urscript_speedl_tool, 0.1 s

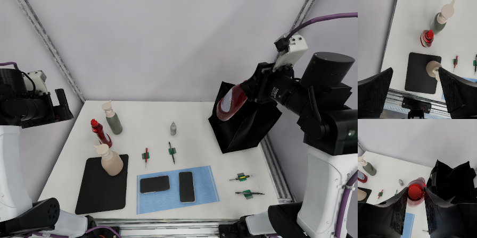R 208 314 384, -34 22 92, 94 4 34, 31. L -418 467 368, -19 71 68, 96 0 28, 86. Camera 842, 2 79 62, 100 -2 0

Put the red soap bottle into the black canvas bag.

speedl(in_tool([0.030, 0.128, 0.011, -0.22, 0.08, 0.01]), a=5) # right
rq_move(255) # right
speedl(in_tool([0.000, 0.000, 0.000, 0.00, 0.00, 0.00]), a=5) # left
rq_move(0) # left
